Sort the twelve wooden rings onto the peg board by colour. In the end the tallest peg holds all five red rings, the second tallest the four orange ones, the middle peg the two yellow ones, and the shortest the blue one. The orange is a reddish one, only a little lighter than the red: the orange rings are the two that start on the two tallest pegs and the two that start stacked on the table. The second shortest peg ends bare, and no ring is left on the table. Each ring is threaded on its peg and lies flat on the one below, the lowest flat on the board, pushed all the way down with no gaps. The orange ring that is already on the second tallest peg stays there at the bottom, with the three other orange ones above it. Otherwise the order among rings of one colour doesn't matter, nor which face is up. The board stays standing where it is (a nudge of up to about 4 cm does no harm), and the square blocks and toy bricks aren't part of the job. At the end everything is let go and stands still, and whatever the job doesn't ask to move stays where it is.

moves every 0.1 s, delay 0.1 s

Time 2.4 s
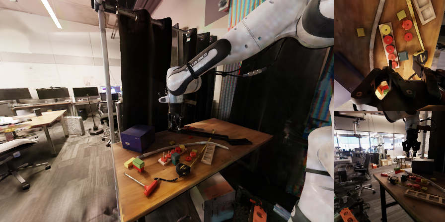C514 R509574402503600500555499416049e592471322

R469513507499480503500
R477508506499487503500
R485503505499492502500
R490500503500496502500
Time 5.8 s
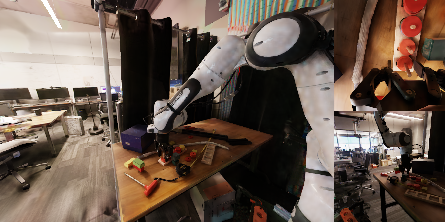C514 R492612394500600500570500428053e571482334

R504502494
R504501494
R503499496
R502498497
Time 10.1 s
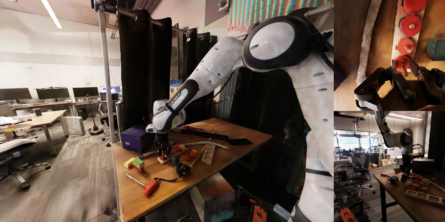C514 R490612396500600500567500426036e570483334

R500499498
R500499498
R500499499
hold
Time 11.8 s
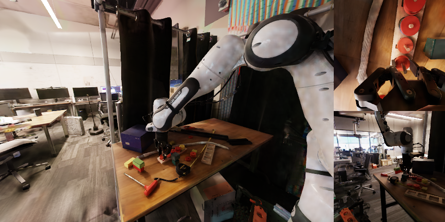C514 R490609396500600500568500426036e572481333

R504471497
R503469498
R503469498
R509478505
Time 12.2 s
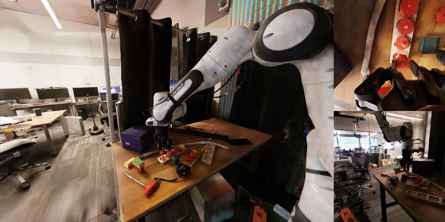C514 R491600396500600500568500427036e575479331

R515488512
R520501518
R523510520
R519515515
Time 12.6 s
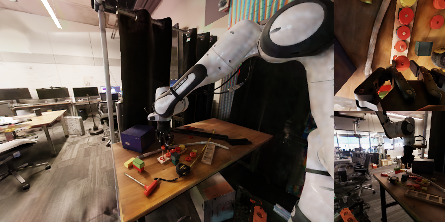C514 R495597400500600500568500426036e578477331

R513518510
R506517505
R501515503
R499512503
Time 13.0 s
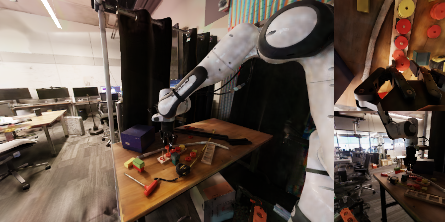C514 R499599402501600499568498426036e578478332

R498510504
R497509504
R497508504
R497508504
R497508504
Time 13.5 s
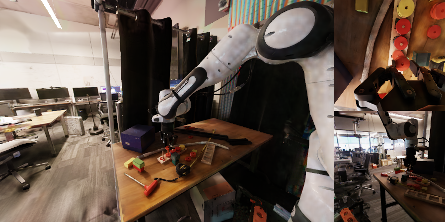C514 R499600402501600499568498427036e578478333

R498508503
R499506502
R499503501
R499500499
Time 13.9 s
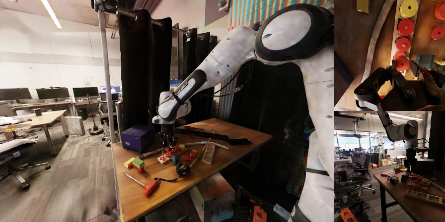C514 R499603403500600500568500426036e577478333

R499498499
R499498499
R500498499
R500498499
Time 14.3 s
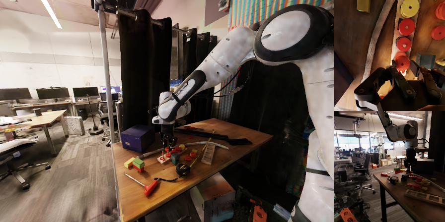C514 R499603403500600500568500427036e577478333

R500498499
R500498499
R500498499
R500498499
R500498499
R500498499
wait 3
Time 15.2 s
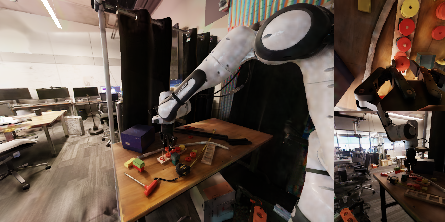C514 R498602403500600501568501427036e577478333

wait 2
R501501498
R502502498
R502502498
R502502498
R501502499
hold
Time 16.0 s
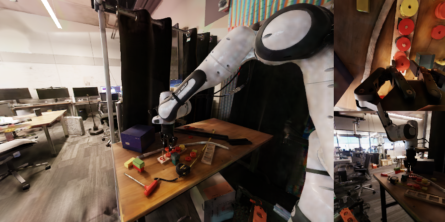C514 R499603402500600500568500426036e577478333

hold
hold
R500502500
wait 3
R499502500
R499502500
R499502500
R499503501
R498503501
R499505501
R499505501
R499505501
R499505500
R499505500
R499505500
R499504500
R499503500
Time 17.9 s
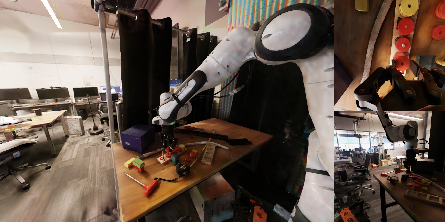C514 R499604402500600500568500426036e577478333

hold
R498497501
R498496501
R498496501
R498496501
R499496501
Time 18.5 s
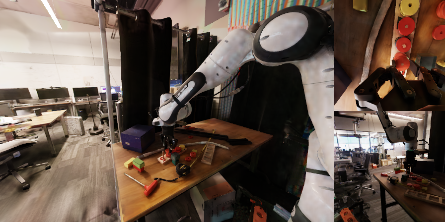C514 R499605402500600500568500426036e576479333

R500497500
R500498500
hold
hold
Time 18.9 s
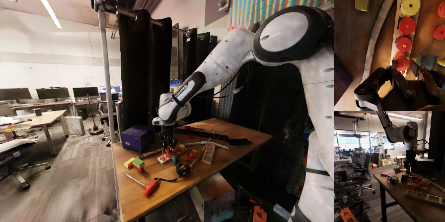C514 R498604403500600501568501426036e576479333

R502499499
R502499499
R502499499
R502499499
R502499499
R502499499
R502500499
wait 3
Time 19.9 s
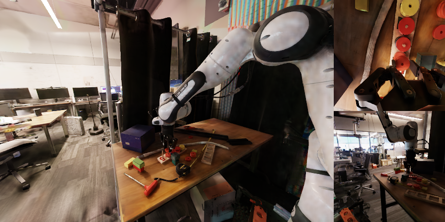C514 R499604402500600500568500426036e576479333

R501504500
R501508500
R501513500
R501518500
R500520500
R499521501
R498517503
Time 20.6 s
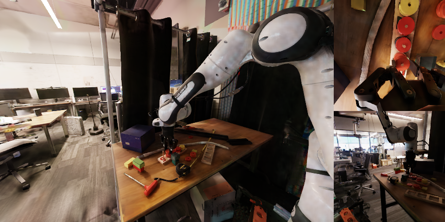C514 R500607401501600499568498426036e576479334

R497513504
R496509505
R496508505
R495507505
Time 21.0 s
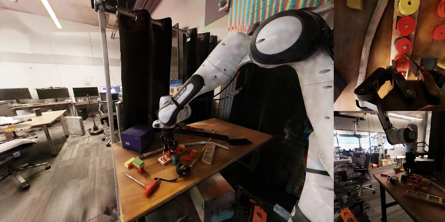C514 R500608401502600499568498426036e575480335

R496507503
R498506502
R499503501
hold
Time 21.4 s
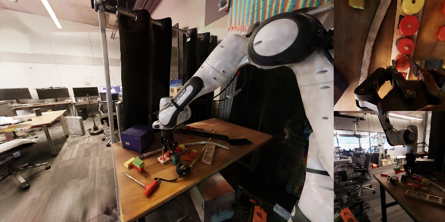C514 R499610402500600500568500426036e574481335

hold
hold
hold
R500499499499500500514
R500499499499500500514
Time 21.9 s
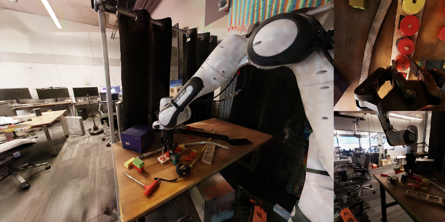C514 R499610403500600500568500426036e574481335

R500499499500500500514
R501498499500500499508
R501490498
R502482498
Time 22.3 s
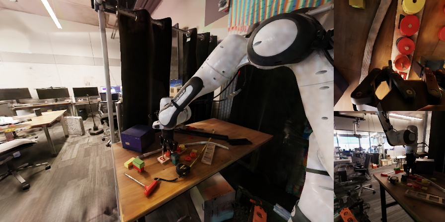C514 R499610402500600500568500427050e575480335

R508470502
R515461506
R525473512
R533489517
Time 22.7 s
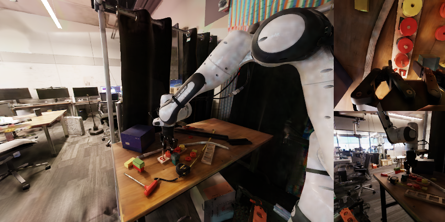C514 R500603404498600501568502426050e577479334

R530507513
R524520507499499497500
R513521502
R505521501
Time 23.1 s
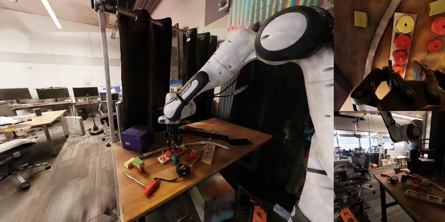C514 R507606407500600499568499427050e579478335

R501515502
R499510503
R498505504
R498503504
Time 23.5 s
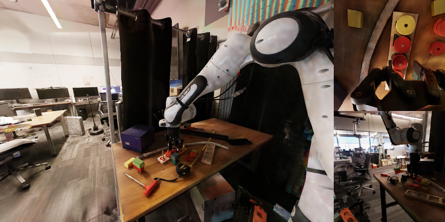C514 R507610407501600499568499427050e578479336

R497502505
R497502505
R497502505
R497502505
R497501505
R498501504
R498500504
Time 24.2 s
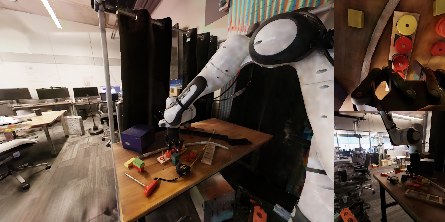C514 R507610408500600499568499427050e577480337

R499500503
hold
hold
hold
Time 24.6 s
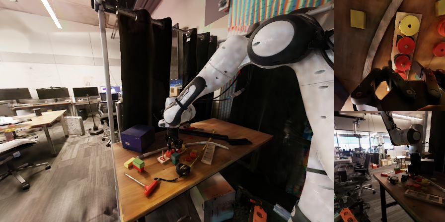C514 R507610409500600500568500427050e577480337

hold
hold
hold
hold
R501500499500500500460
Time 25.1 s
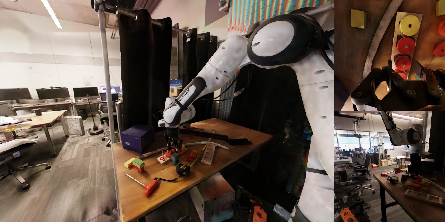C514 R506610409500600500568500427050e576480337

R501500499500500500460
R501500499500500500460
R501500499500500500463
R501500499500500500464
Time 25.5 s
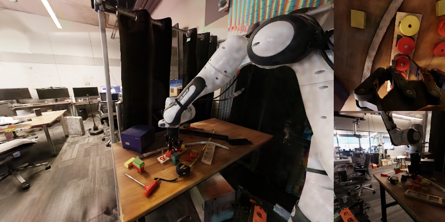C514 R506610409500600500568500427036e577480337

R501500499500500500464
R501500499500500500464
hold
R503497498
R504494497
R504488496
R504483496
R505476496
R505471495
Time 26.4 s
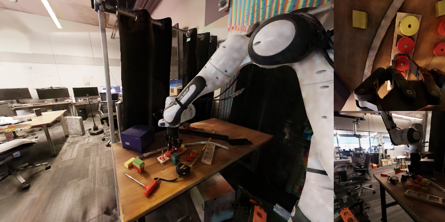C514 R506608409500600501568501427036e577479336

R499470490
R491471485
R479477476
R469482470
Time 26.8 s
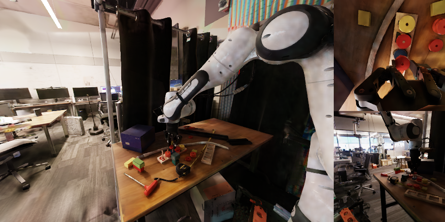C514 R504601407499600501569501428036e579478333

R466487470
R467490472
R475495480499502498490
R482499487499502498490
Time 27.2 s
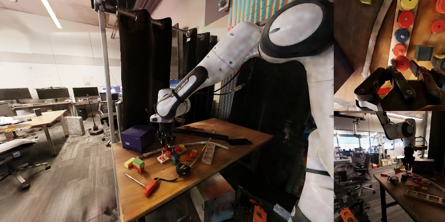C514 R493598397498600500570502429036e578477331

R490502495499503498490
R495504499499503497490
R497503501499503497490
R497502501500503498490
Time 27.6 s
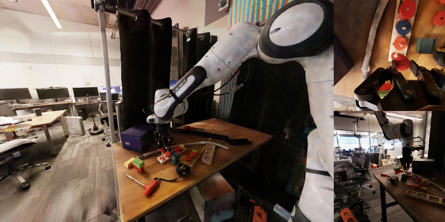C514 R492599396499600500570501429036e577478331

R497501500500503498490
R498500500500503498490
R497500500500503498490
R497500500
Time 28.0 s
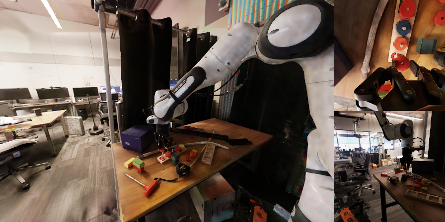C514 R492600396499600500570501428036e576478331

R498500500
hold
hold
hold
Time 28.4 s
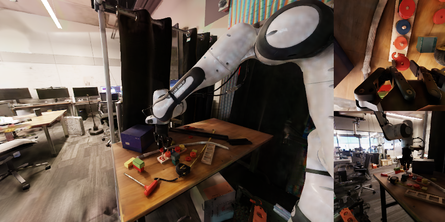C514 R491600396500600500568500427036e576478331

hold
hold
hold
hold
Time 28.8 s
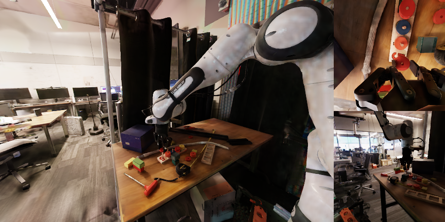C514 R491600396501600500568500427036e575479331

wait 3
R499499500
R497499502
R497500502
R498501502
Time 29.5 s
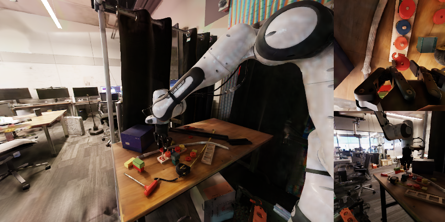C514 R491599396500600500568500427036e576479332

R499502501
R499503501
R499502501
R499502501
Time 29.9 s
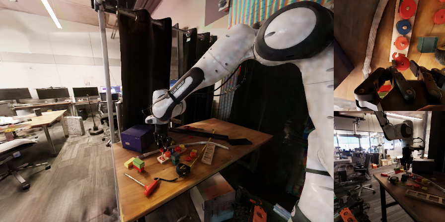C514 R491600396501600500568500427036e575479332

R499502501
R499501501
R498501501
R498501501
R499501501
R499502501
hold
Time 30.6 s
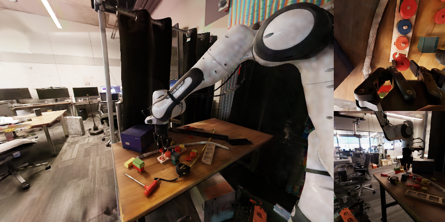C514 R490600397501600500568499427036e575479332

hold
R500501501
R500501500
R500502500
R500504500
R500503500
R500503501
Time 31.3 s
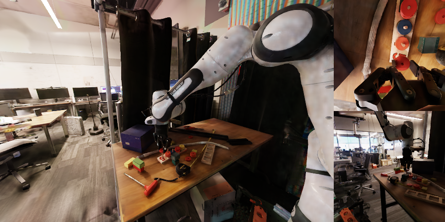C514 R490601397501600500568499427036e575479332

R499502501
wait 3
R499505501
R499510501
R500517500
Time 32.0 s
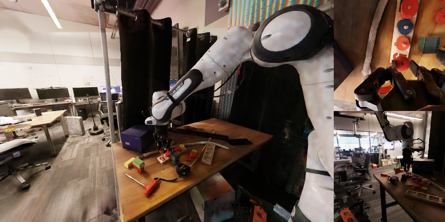C514 R490602397501600500568499427036e574480333

R501522499
R501524499
R502524498
R502520498
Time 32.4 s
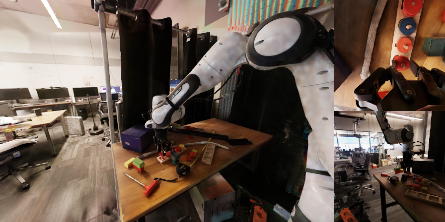C514 R490608397501600500568499427036e572482335

R503517498
R503510498
R503505498
R503501497
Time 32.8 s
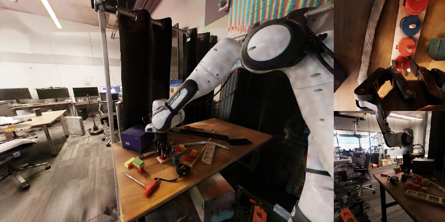C514 R490613397501600500568499427036e570483336

R503499497
R504499497
R504499497
R504499497
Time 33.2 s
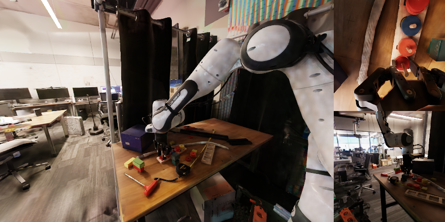C514 R489613397500600500568500427036e570483336

R504499497
R503499498
R502499499
hold
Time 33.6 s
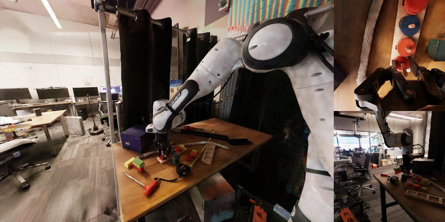C514 R490613397500600500568500427036e570483336

hold
hold
hold
R500499500500499500516
R500499500500499500516
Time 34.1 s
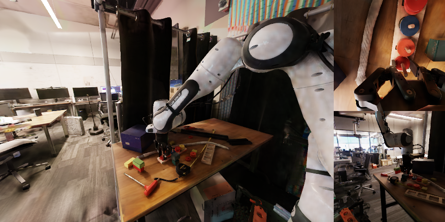C514 R490613397500600500568500427036e570483336

R500498500500500500516
R500498500500500500510
R501490499
R503483497
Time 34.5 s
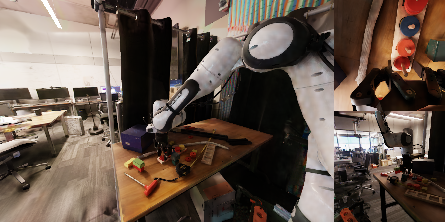C514 R490612397500600500568500427052e571482335

R510471501
R517462506
R534467519
R548476530
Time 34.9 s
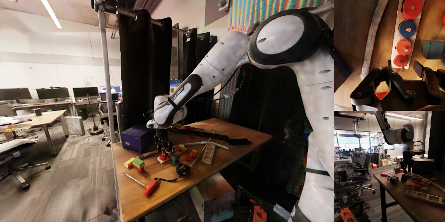C514 R493603399499600501569501427052e575480334

R556487536
R557495537
R547505529498501499500
R536513522
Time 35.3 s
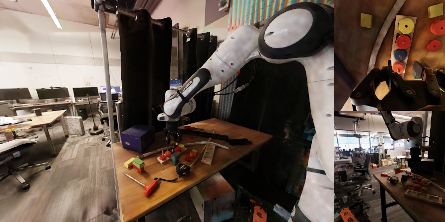C514 R510600412500600502568501427052e581477334

R520519511
R508523505
R498524503
R494525503
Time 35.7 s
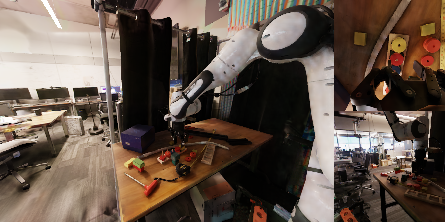C514 R517605414502600500568499427052e583477336

R493520505
R492515505
R491510506
R491507506
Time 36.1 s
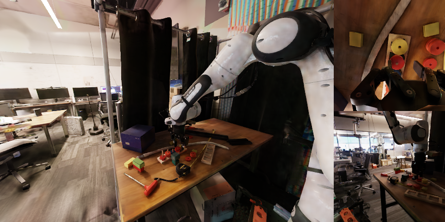C514 R517609414502600500569499427052e581478337

R491506506
R490506507
R491506507
R491505506
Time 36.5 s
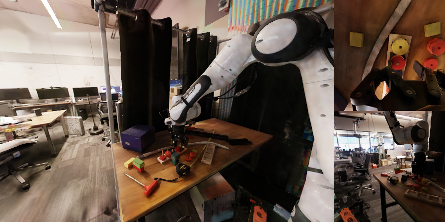C514 R516609414501600500569499427052e581479338

R492505505
R493505505
R494505505
R496504504
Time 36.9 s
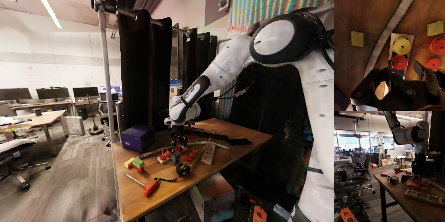C514 R515610415500600500568500427052e580479338

R497501502
R498499500
R499497499
R501497499
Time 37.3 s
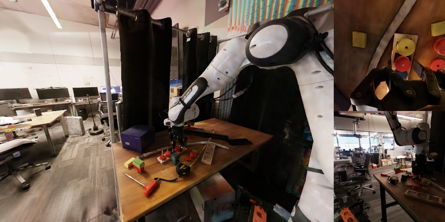C514 R514611416500600500568500427052e579480339

R502498499
R502498498
R502498498
R502498498
R502498498
R502498498
R502498498
R502498498
R502499498
R502500497
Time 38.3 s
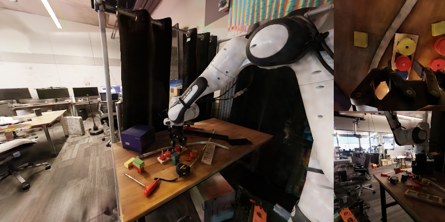C514 R514610416500600500568500427052e579480339

R502500497
R502500498
R501500498
hold
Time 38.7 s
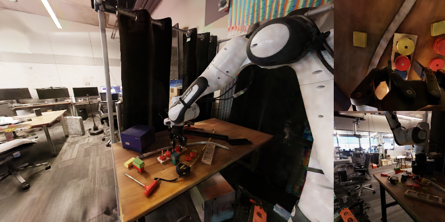C514 R514610415500600500568500427052e579480339

hold
hold
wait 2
R500500500500500500460
R500500500500500500460
